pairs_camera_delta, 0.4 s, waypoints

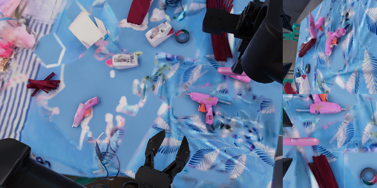R 293 -106 673, 17 21 96, 32 -94 15, 58. L 90 123 626, 43 -64 64, -89 -21 40, 55. Camera 852, -24 -24 -94

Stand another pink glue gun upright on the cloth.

R: position x=-2 y=-2 z=-13 rotation rx=-0.1 ry=+0.1 rz=+0.0 grip=+1 | L: position x=+0 y=+0 z=+0 rotation rx=-0.1 ry=+0.1 rz=+0.0 grip=+1
